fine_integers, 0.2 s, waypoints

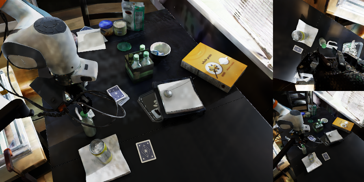R 318 -273 213, -1 0 -100, -27 96 0, 60. Camera 265 -736 844, 33 52 -79, 84 -54 -1
31764,-27282,21311,4215,-31078,-5,5981

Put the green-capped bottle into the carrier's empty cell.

31790,-27297,19149,4212,-31079,-19,5959
